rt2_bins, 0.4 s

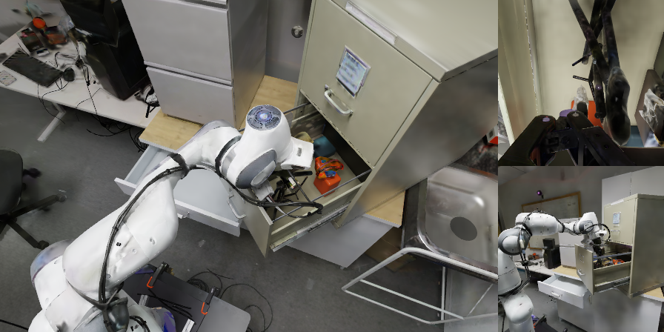R 529 -259 342, 22 -16 -96, 57 82 -1, 49. Camera 88 -346 1102, 49 23 -84, 42 -91 -1

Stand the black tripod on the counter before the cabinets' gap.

0 128 128 128 127 129 128 255
